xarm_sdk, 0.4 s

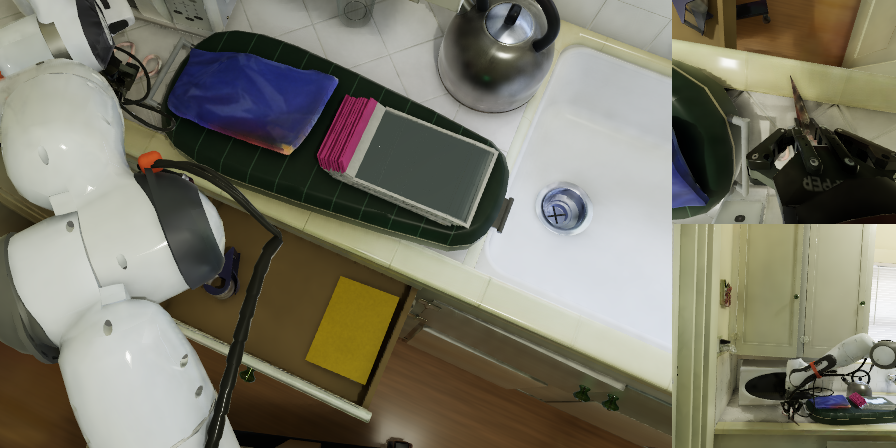R 657 369 13, 0 0 -100, 16 99 0, 23. Camera 171 -82 997, 28 3 -96, 12 -99 0
arm.set_servo_cartesian([656.6, 368.9, 13.4, -179.9, 0.1, 170.7])
arm.set_gripper_position(223)

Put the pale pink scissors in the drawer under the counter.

arm.set_servo_cartesian([648.5, 370.6, 71.0, -179.8, 0.1, 170.5])
arm.set_gripper_position(0)
